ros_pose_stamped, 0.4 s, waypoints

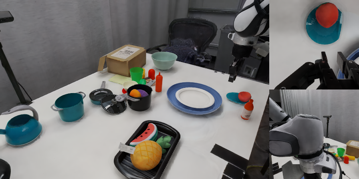R 448 -272 100, 0 4 -100, 5 100 4, 26. Camera 315 577 500, 57 -63 -53, -75 -66 -2
pose: {position: {x: 0.4482, y: -0.2718, z: 0.1000}, orientation: {x: -0.024, y: -0.999, z: -0.021, w: 0.001}}
gripper: {position: 0.0256}

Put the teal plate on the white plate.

pose: {position: {x: 0.4465, y: -0.2759, z: 0.0880}, orientation: {x: -0.039, y: -0.999, z: -0.003, w: -0.001}}
gripper: {position: 0.0263}
